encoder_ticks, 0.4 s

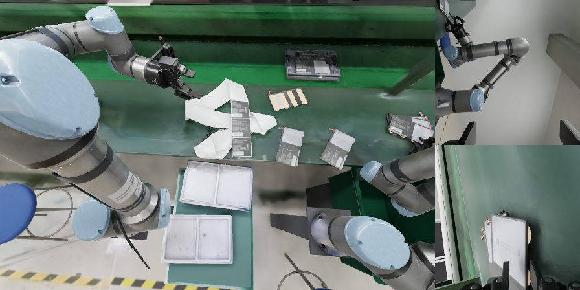R joints -128 -136 -141 66 100 84, 369 -782 28, 77 -38 -51, -46 22 -86, 25. L joints -77 -108 -100 -163 35 98, 382 109 323, -37 -92 11, 4 10 99, 87. Camera 51 15 753, 33 6 -94, 7 -100 -4
593,501,441,2796,3185,2999,25,1167,814,916,198,2447,3167,87

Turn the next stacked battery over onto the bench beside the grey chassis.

599,492,468,2778,3180,3003,24,1167,814,916,198,2447,3167,88
